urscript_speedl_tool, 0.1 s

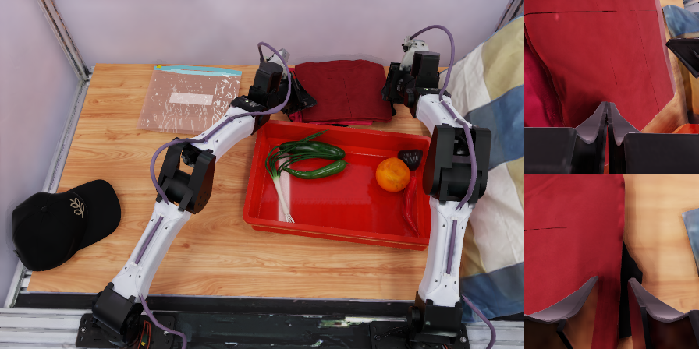R 344 914 814, -11 56 82, 99 15 3, 27. L 125 904 772, 69 39 61, 63 -73 -25, 0. Camera 963, -1 86 51, 100 1 0

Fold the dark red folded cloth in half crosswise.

speedl(in_tool([-0.066, 0.009, 0.017, -0.01, -0.15, 0.04]), a=5) # right
rq_move(179) # right
speedl(in_tool([-0.029, -0.032, 0.002, 0.06, -0.10, 0.02]), a=5) # left
rq_move(255) # left
